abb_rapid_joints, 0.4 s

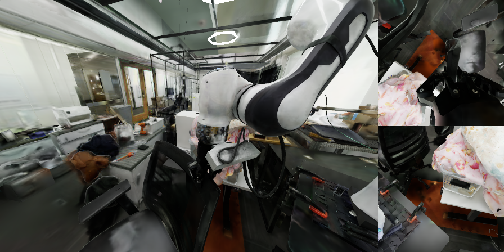R joints 13 24 28 -123 -18 146 70, 432 382 377, 1 5 -100, 31 95 5, 36. Camera 271 609 684, 69 -64 -35, -68 -74 1
MoveAbsJ [12.7,23.9,27.9,-123.4,-18.0,145.5,70.3], vmax, fine, tool0;
g_MoveTo 36.2;

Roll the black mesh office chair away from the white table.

MoveAbsJ [4.8,9.3,30.3,-144.1,-11.1,152.0,61.4], vmax, fine, tool0;
g_MoveTo 0.0;
